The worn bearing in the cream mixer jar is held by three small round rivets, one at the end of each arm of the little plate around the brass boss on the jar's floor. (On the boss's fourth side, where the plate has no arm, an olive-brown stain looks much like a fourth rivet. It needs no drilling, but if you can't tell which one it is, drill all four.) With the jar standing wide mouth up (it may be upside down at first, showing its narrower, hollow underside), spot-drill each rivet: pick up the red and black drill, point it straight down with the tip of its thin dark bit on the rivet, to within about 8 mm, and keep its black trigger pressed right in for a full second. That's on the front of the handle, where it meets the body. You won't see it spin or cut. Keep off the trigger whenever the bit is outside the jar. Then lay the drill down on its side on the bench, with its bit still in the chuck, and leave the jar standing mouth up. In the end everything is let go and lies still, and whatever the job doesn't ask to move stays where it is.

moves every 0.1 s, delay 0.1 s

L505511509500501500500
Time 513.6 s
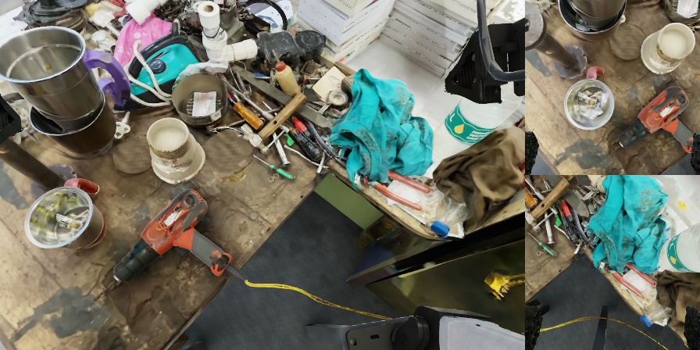C564 R566561313495588548599499513094 L427562294493589545599500515094

L511522517499502500500
L515530524499503500500
L514530527501502500500
L511529531502500501500
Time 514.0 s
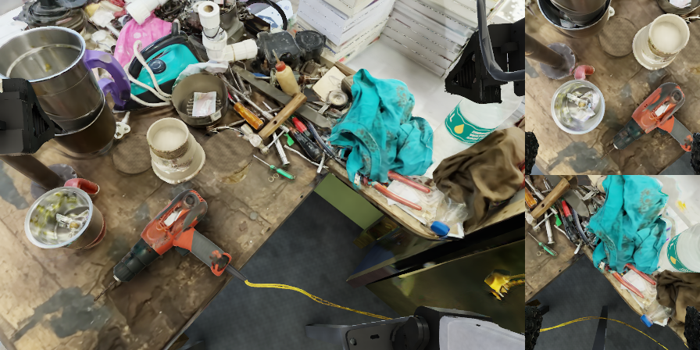C564 R566561313495588548599499513094 L432569297496590543599499510094

L510529532502500501500
L510530533502500501500
L510530533502500501500
L511530532502500501500
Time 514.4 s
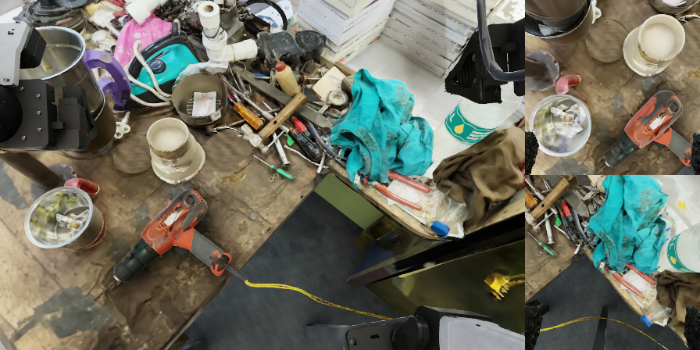C564 R566561313495588548599499513094 L436580305498591541600499507094

L512530532503501501500
L512530532
L512530532502500501500
L512530533502501501500
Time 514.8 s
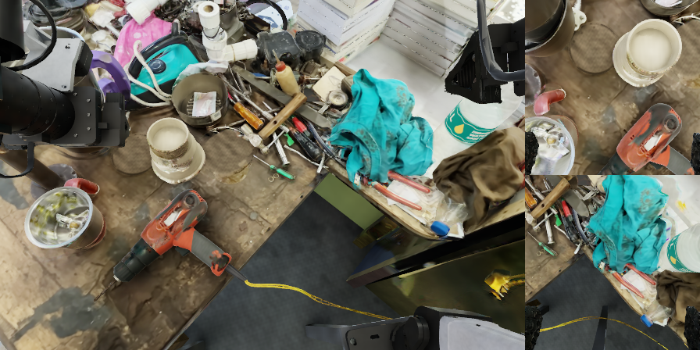C564 R566561313495588548599499513094 L442591313499591541600499503094

L513531533
L512532530502501501500
L513532530502501501500
L513532530502501501500
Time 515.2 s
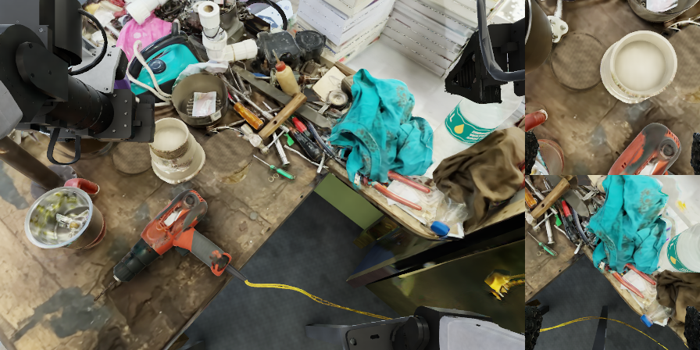C564 R566561313495588548599499513094 L447601322500592540600500500094

L513530529501501501500
L509522522
L507518519
L505513518502499500500
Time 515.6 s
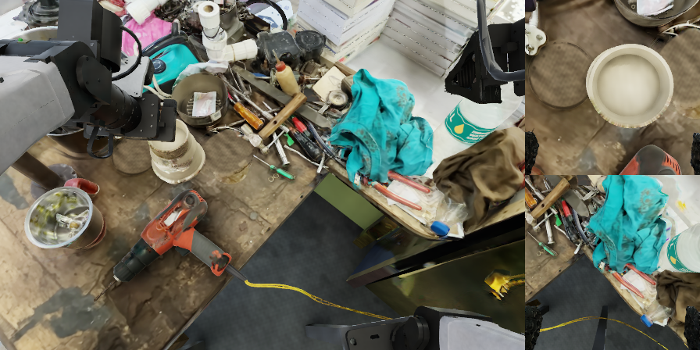C564 R566561313495588548599499513094 L451611328501592539600500497094

L506512517502500500500
L506512516
L505508515
L505505514
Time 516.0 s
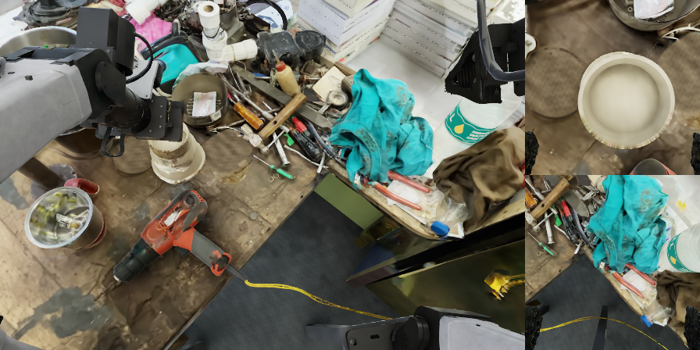C564 R566561313495588548599499513094 L453616331502592539600500496094

L504504513
L504503513502500501500
L504504513
L503503513
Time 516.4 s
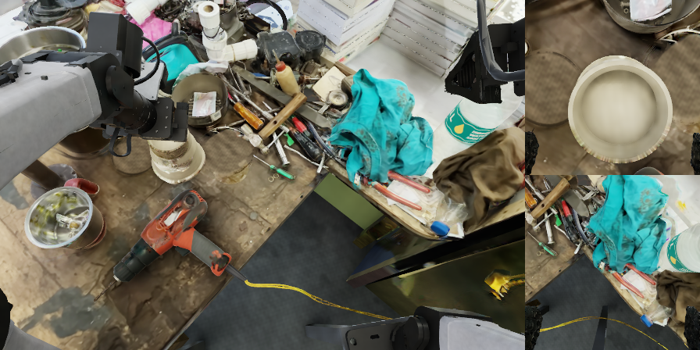C564 R566561313495588548599499513094 L454619333502592539600499496094

L502500513
L501497512
L500494511503499500500
L500494510
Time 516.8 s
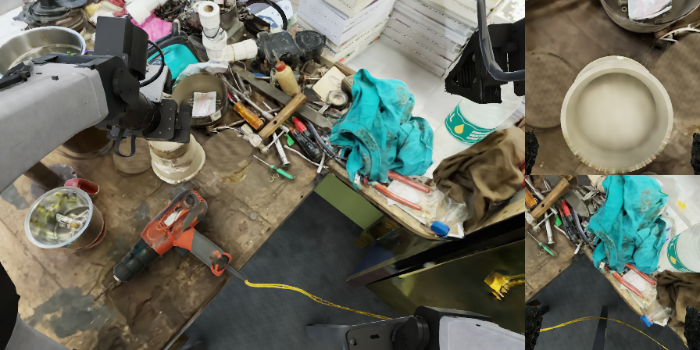C564 R566561313495588548599499513094 L454621334502592538600500495094

L500494510
L500496508
L500499504
hold
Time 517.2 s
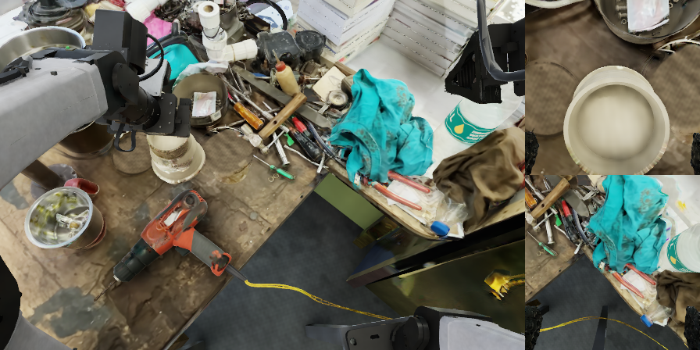C564 R566561313495588548599499513094 L455619336502591540600499496094

hold
hold
L501506501
L502512503
L501518502
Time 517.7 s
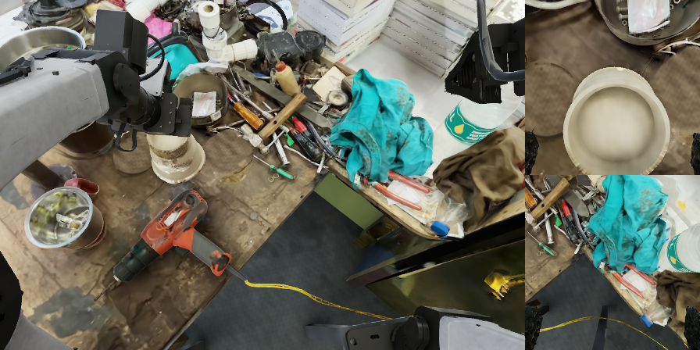C564 R566561313495588548599499513094 L455620337502591541600500496094

L501521500
L500522497
L500524494
L500524492
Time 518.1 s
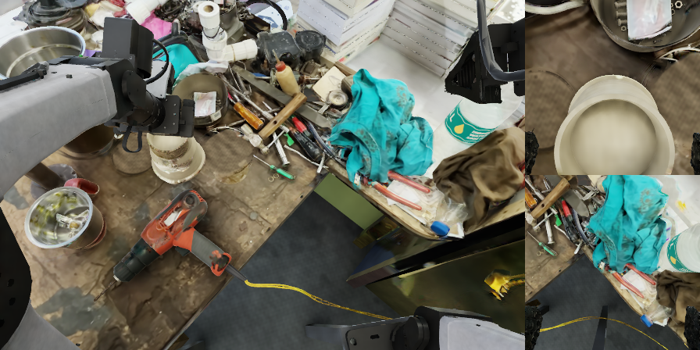C564 R566561313495588548599499513094 L455623339502591542600500496094

L500520493
L500517493
L500517493
L499518491
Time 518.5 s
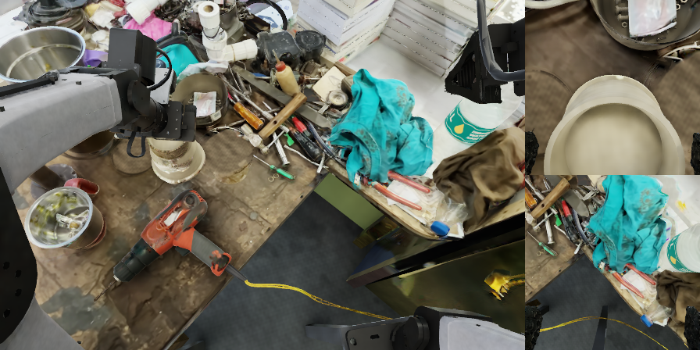C564 R566561313495588548599499513094 L455627339502590543600500496094

L499520490497500501500
L500519490497501501500
L500516491497501500500
L500512491
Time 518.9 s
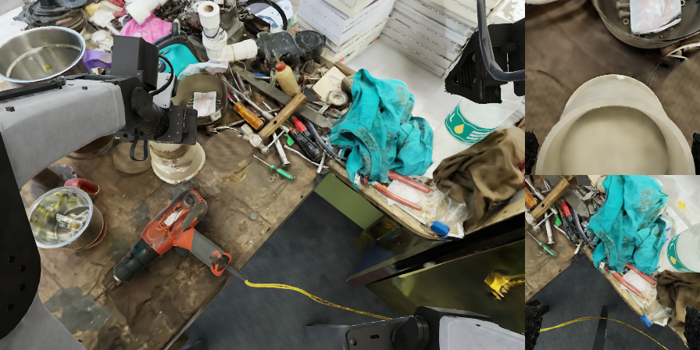C564 R566561313495588548599499513094 L455630339502590543600500496094

L500510491
L500510490
L499510490497501500500
L499510490497501500500
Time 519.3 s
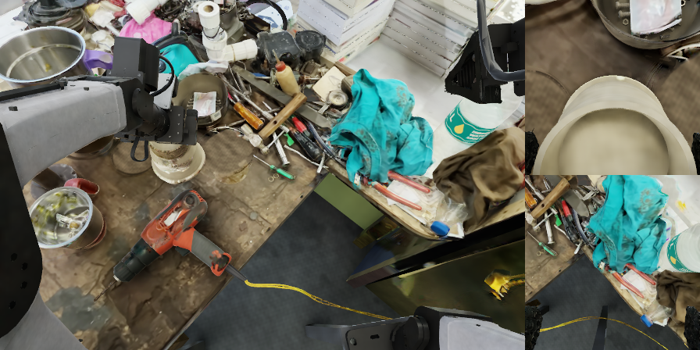C564 R566561313495588548599499513094 L455630339502590543600500496094

L499508491
L500505495
L500502498
hold
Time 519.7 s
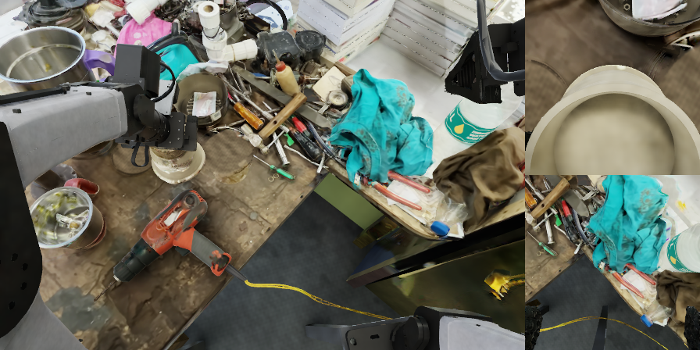C564 R566561313495588548599499513094 L455632337502591541600500496094

hold
hold
R493503502498499506460 L501500499500500500460
R485506505497499512460 L500500499500500500460
R477509507495498518470 L500500499500500500460
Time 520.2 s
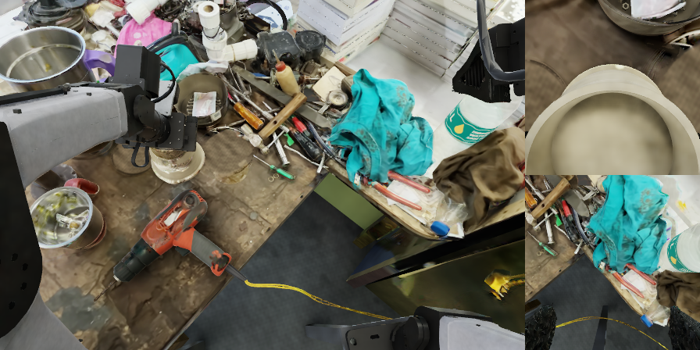C564 R565561314494588548599500513065 L455633337502591541600500496091

R473510508495498522490 L500500499500500500460
R474508506495498522495 L500485499500500497460
R476507505495499520500 L500470499500499494490
R477505505496499519500 L501455499500499491490
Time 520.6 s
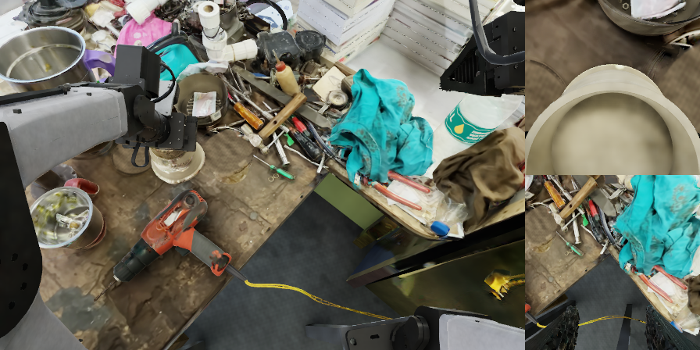C564 R559564316479588543598516515045 L455633337502591541600500496091

R482504504497499515500 L502454501501499491490
R482504505497499516500 L505443502503499488490
R480505507497499517500 L509432505507498486490
R481505507497499517500 L510430506508497486490
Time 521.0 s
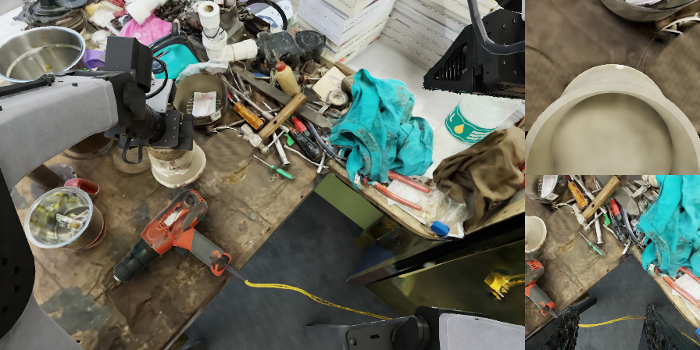C564 R555566317468586540595529515045 L456629334508594534600493495091

R478506508496499520500 L511434507509496481490
R475505509496499522500 L512444505508496476490
R472506510495499524500 L514452502507495472490
R471506511495498525500 L517454501507495470490
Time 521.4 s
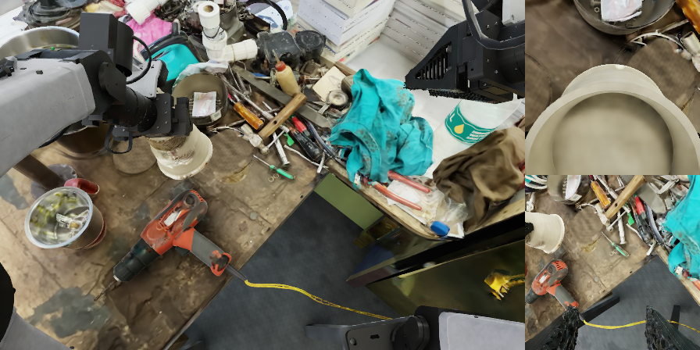C564 R549569318455582536589543515045 L458619334522591537597478498091

R470505511495498526500 L522453500508496469490
R470503510495498526500 L525455498509497468490
R469502510496498527500 L526456499510497467490
R468501510496497527500 L526455501510497467490
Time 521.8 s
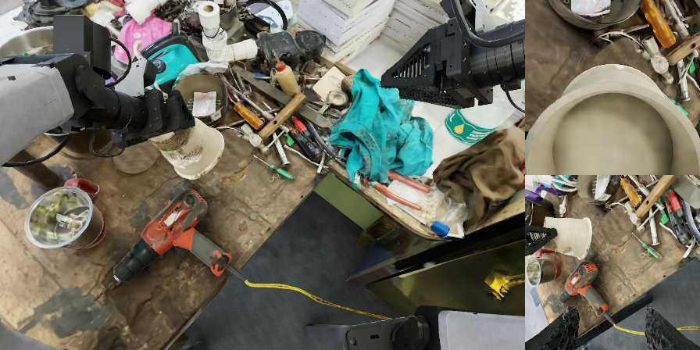C564 R543572321439573531579561512045 L462616331541583537589454504091

R468501510496497527500 L526453503511497467490
R468500510495497527500 L525450505512497467490
R467499509495496527500 L525448504513497467490
R467498509495496527500 L524447504513497466490
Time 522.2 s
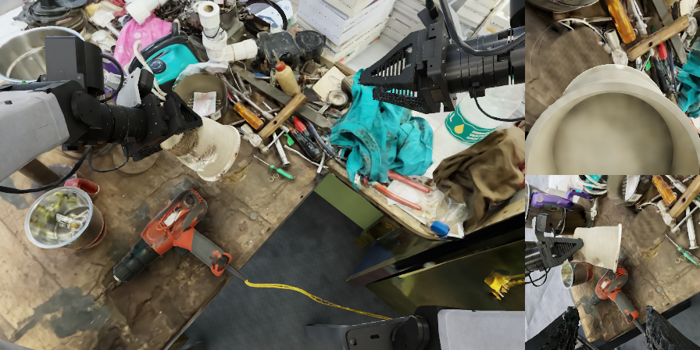C564 R536576324425560528564576509045 L468614328559570540573433509091

R467498509496496528500 L523446504514498466490
R468498508496496528500 L522444505514498466490
R469497508496496528500 L522443505515499467490
R470495509496496528500 L521440504515499467490
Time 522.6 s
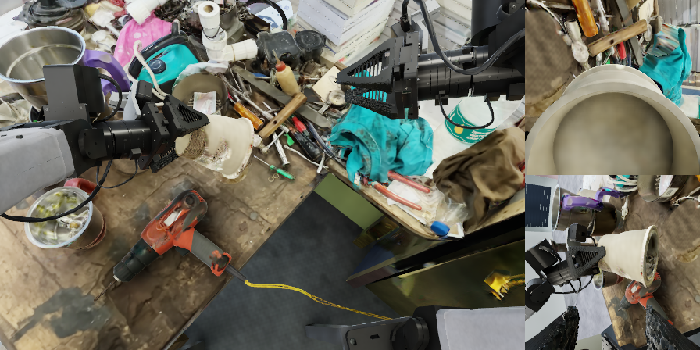C564 R528579326413544524546589505045 L474612326572551546551415514091

R471494509496496526500 L520439504516500469490
R475492508497495524500 L519439504516501472490
R479490508499495521500 L517440504517502476490
R485488506501495516500 L513446504516503483490
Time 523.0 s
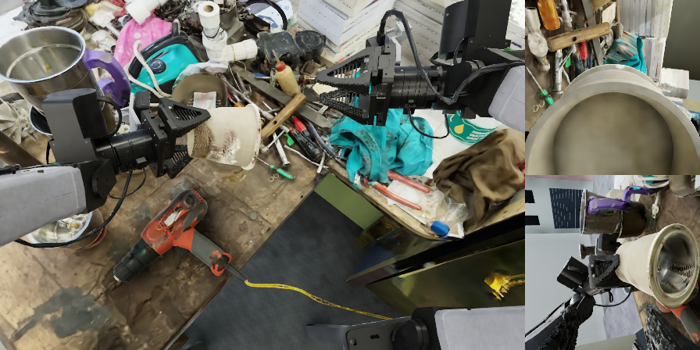C564 R521582329406527523527596499045 L477608326579530554526405516091

R487488503501495513500 L512453502515504486490
R487488502501495512500 L511461501513504487490
R487493499500494512500 L511467499511504487490
R487495499500494511500 L512471498509504488490
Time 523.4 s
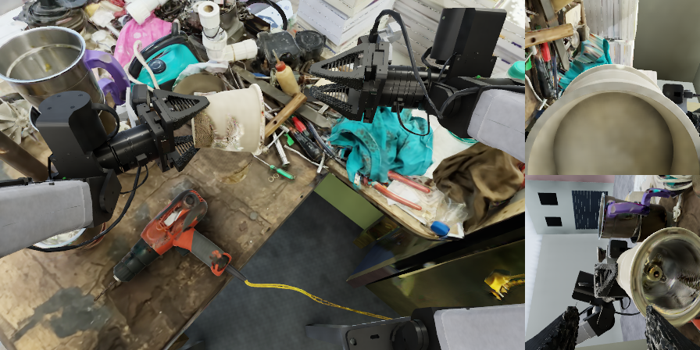C564 R518581331404516523516599499045 L479602326581516557513401510091

R487495499500494511500 L512470497510504488490
R489492499501495509500 L510469498511503490490
R492491497502495506500 L507471499510503493490
R494490495503495504500 L505473500510503496490
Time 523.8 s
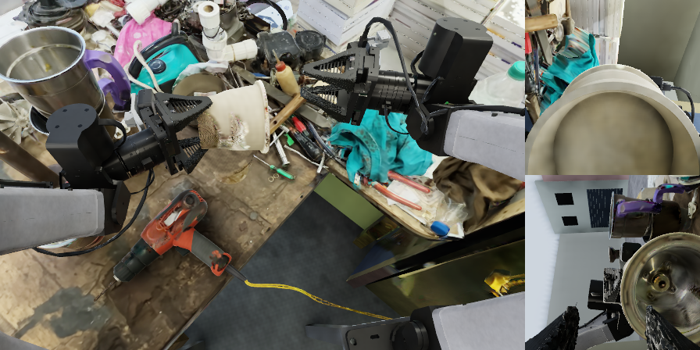C564 R516582332403508522508600496045 L482600326582508557503401510091

R496493494503495503500 L503475501510503498490
R496496494502495502500 L503478500509503499490
R496500494501496501500 L504479500508503499490
R496502495500496501500 L503481501507502499490
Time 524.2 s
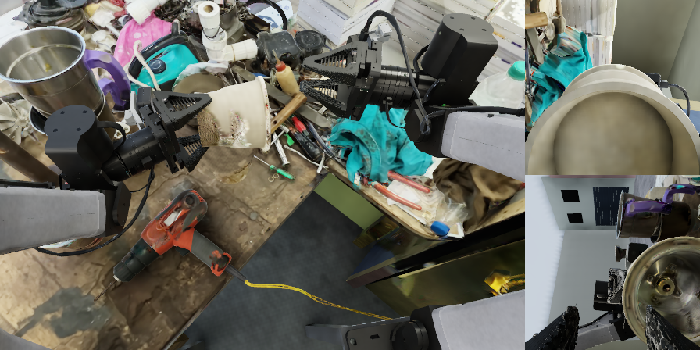C564 R515579332402505520505600499045 L482598325583505556500400508091

R498502496 L502484501507502500490
R499502498 L501486502506501500490
L500489503504500500490
L499491503503500500490
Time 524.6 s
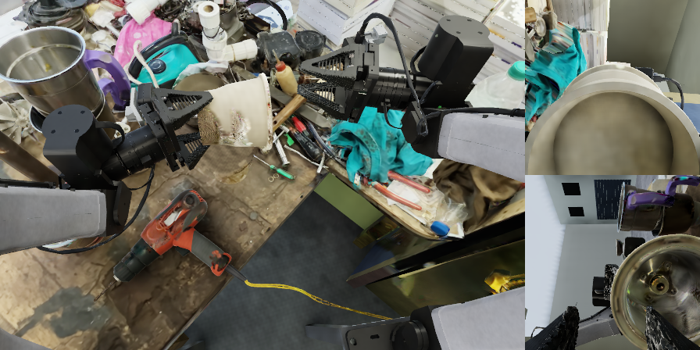C564 R514580331402504517504600499045 L483596325584502554500400504091

L499494502
L500497501
L499498501
hold
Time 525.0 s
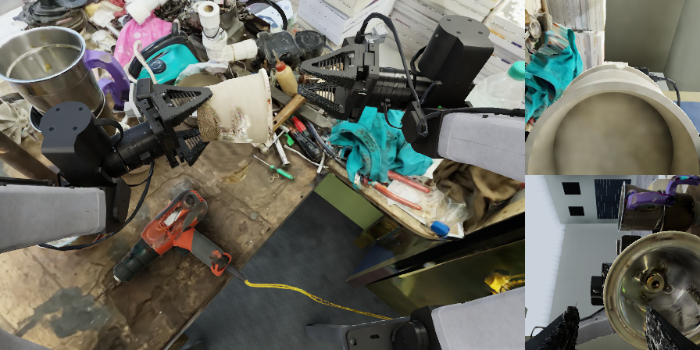C564 R514580331402504517504600499045 L483594326584501554500400502091

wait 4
R485500500500501498500
R473501499500501497500
R467500500500501496500
R471499503501503496500
R479496508502505497500
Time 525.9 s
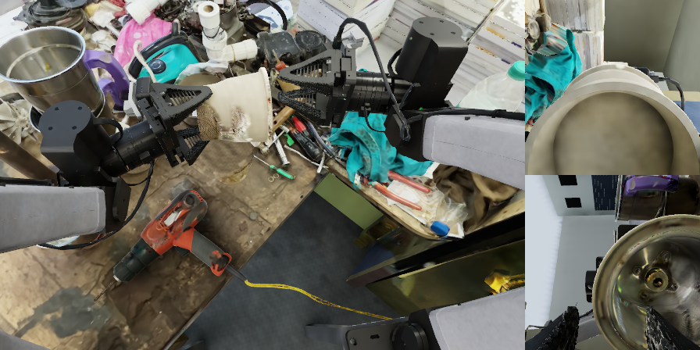C564 R506581328401506512506600497045 L483594326584501554500400502091

R484493510503506498500
R487492511504506499500
R492491511504505499500
R493491511503505500500
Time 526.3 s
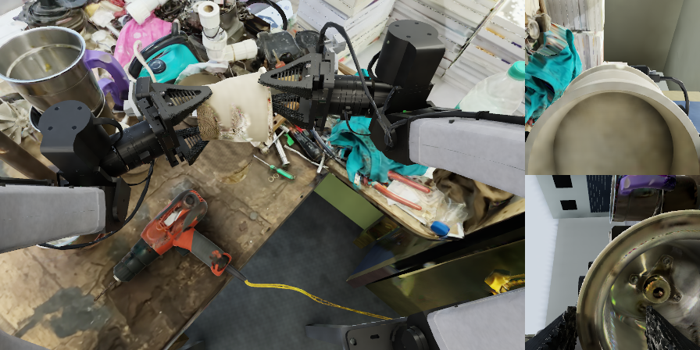C564 R500582327401509513508600497045 L483594326584501554500400502091

R493490510503505500500
R491490510503504500500
R490490509504504500500
R491490510504504501500
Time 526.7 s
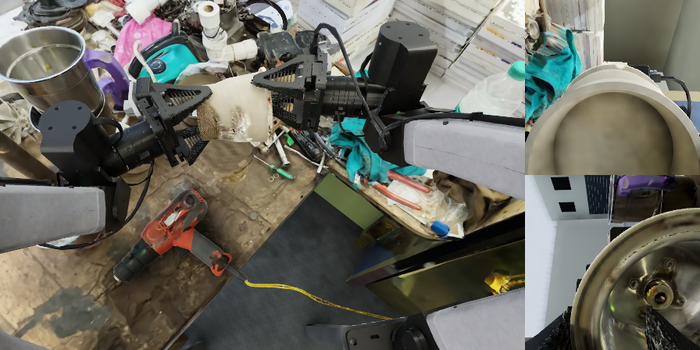C564 R498583327401510514509600496045 L483594326584501554500400502091

R493489510504504501500
R496489511504504501500
R498488511504504501500
R499488511505503501500
